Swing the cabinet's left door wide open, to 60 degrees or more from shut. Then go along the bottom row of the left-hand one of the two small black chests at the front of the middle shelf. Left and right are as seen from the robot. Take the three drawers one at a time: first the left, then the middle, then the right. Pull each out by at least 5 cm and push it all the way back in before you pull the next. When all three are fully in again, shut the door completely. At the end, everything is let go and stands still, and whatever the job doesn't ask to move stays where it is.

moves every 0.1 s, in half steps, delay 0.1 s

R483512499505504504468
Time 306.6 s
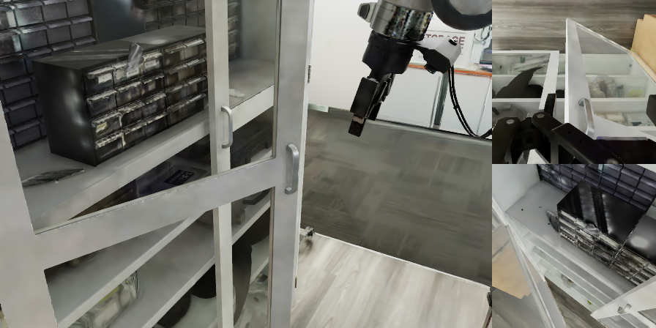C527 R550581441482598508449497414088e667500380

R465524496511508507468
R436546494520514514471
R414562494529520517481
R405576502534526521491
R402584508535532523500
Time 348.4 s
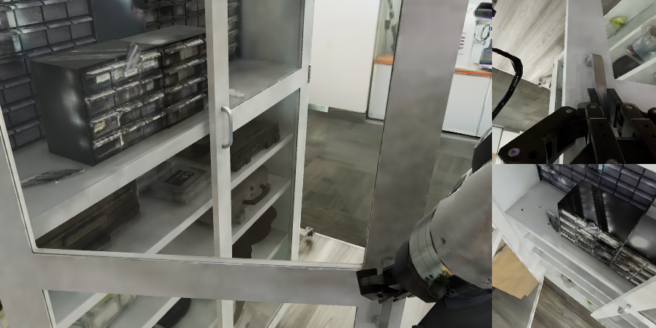C527 R544606365492582557401500487015e644497381

R504502591498484501486
R500502631498478501490
R498502658498472501490
R489502682497470502490
R482500694498466504490
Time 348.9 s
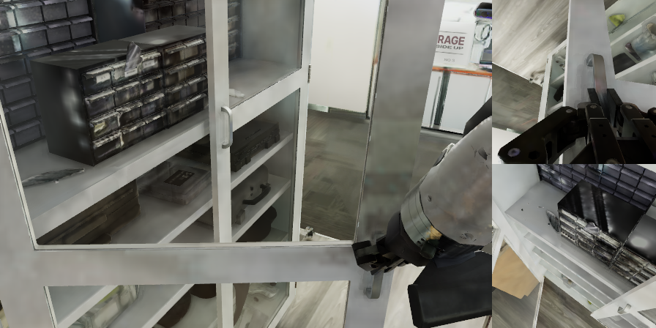C527 R545607385488582556403502476014e653497381

R470500698499466505490
R461500694501466506490
R452500686500466504490
R445500679500466504490
R434500673499466503490
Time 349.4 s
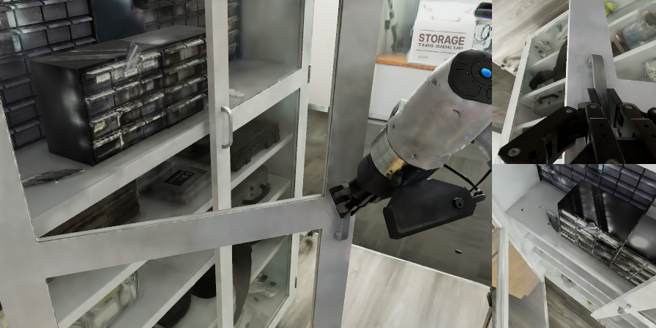C527 R539607421475582551410500456014e657497384

R427498673501468502490
R417498675502468499490
R406498676502470499490
R392498680502470499490
R381498682503470501490
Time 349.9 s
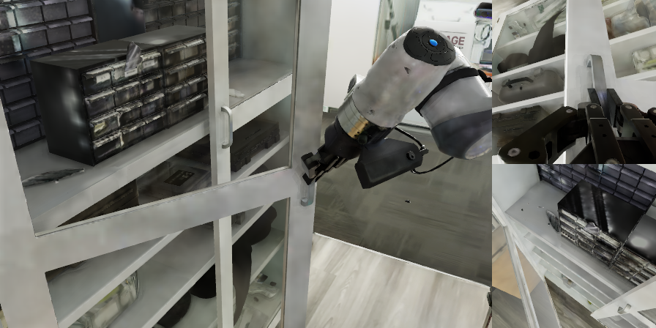C527 R526607449465583544421499439014e643496394

R369498680503468501490
R359498677503468501490
R355498665504468502490
R352498653504470502490
R359498634503472505490
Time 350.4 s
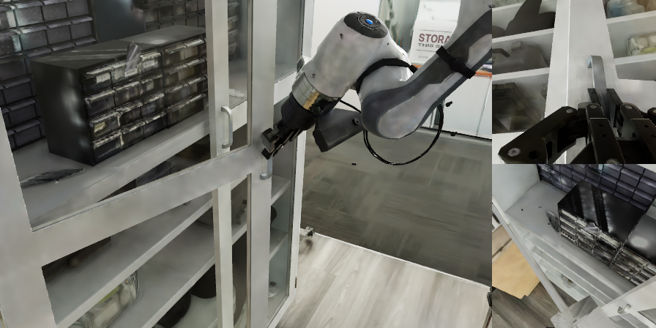C527 R506607476458583536434500425014e624501408

R366498619503474505490
R381498598501478506490
R395498582500482504490
R411498566499486503490
R426498555499490503490
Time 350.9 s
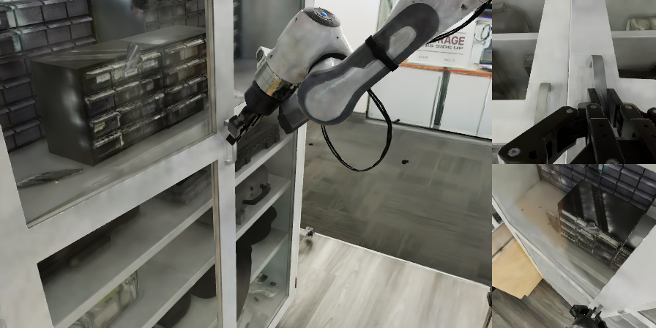C527 R488607491453582532446501416014e611508420

R438498545498492504490
R447498537498494504490
R455498530498494504490
R462498526498496504490
R467498522
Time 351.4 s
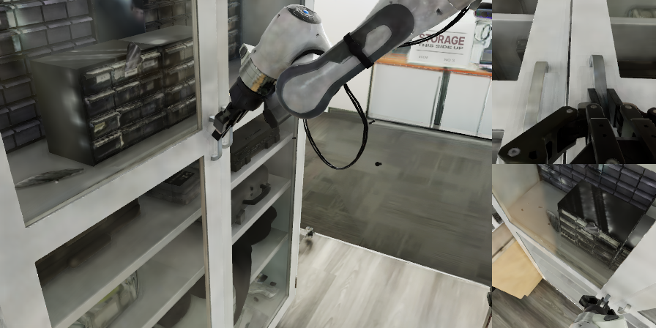C527 R482607496451582530450502414014e607513426

R470498520
R475498517
R481498514
R484498512
R486498511
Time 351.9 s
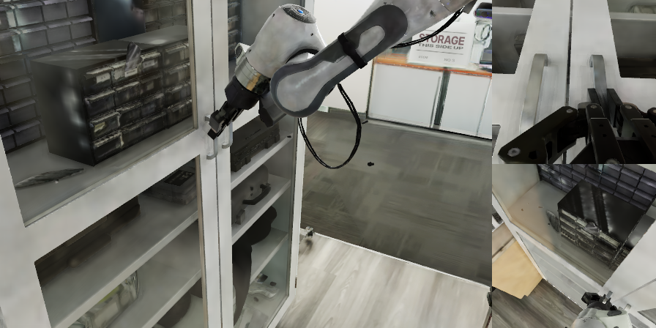C527 R480607497451582530450502413014e606515427

R487498510497498502528
R489498509497500502528
R491498508499500503528
R498506501500498500518
R501510495501498497509
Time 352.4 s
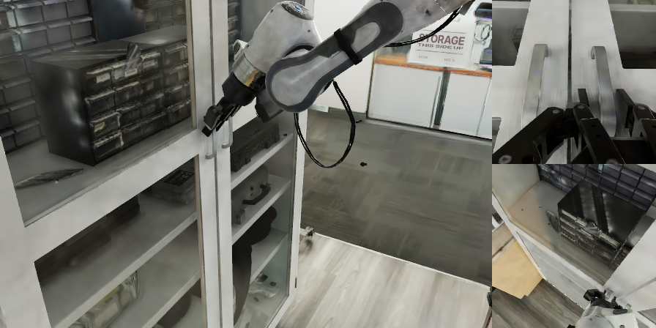C527 R477606499450581529450499414042e605516429

R503508493
R504502495
R504500495
R504500495
R505500497
R505500497
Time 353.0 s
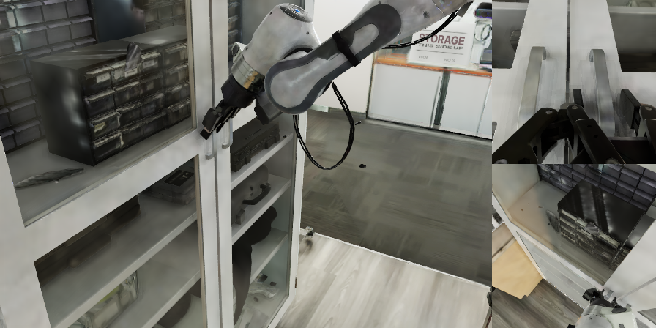C527 R477607498450582528451499413042e605516429

R506500499
R536486483
R566472467
R605452446500500500540
R637434429501500502540
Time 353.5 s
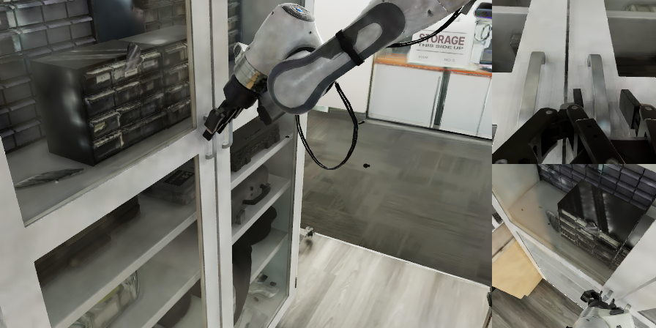C527 R481605496451583528451500413046e608513426

R615444439501500502540
R586462457503502501533
R552484473504502502524
R527496486502502503515
R513500494500502504506
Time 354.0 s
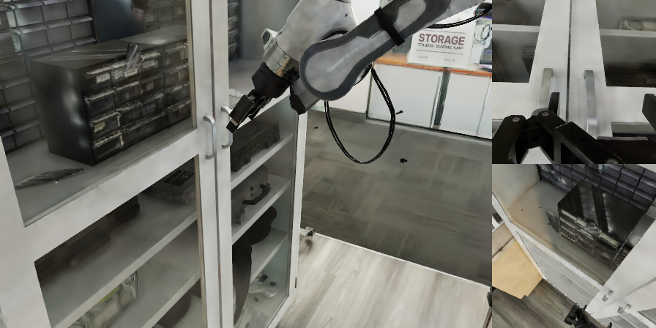C527 R495598488452583528451501413088e618504417

R506498499
R504496500
R502494499
R502494499
R501494497
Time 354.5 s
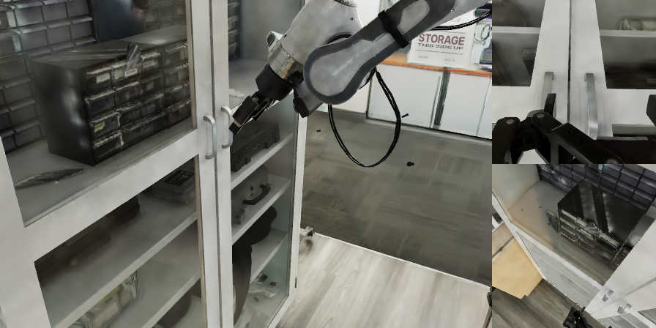C527 R496599488450582528450500413088e619504417

hold
hold
hold
hold
hold
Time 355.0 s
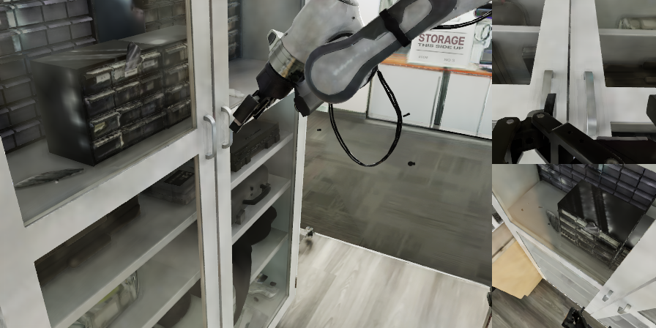C527 R496598488450582529450500413088e619503416

hold
hold
hold
hold
hold
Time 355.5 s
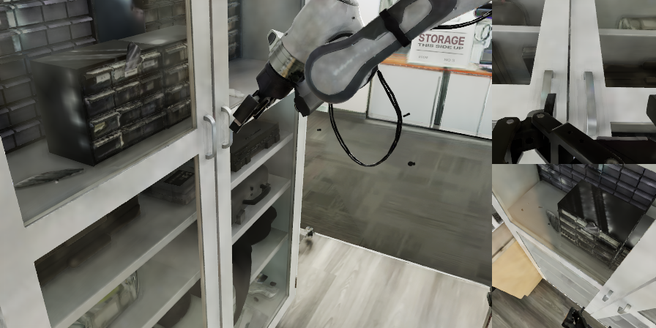C527 R496598488450582529450500413088e619503416

hold
hold
hold
hold
hold
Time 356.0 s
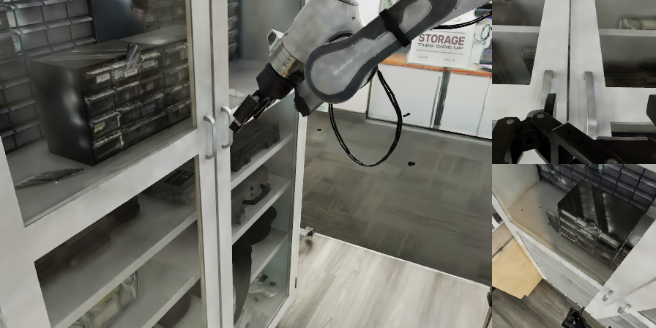C527 R496598488450582529450500413088e619503416

done
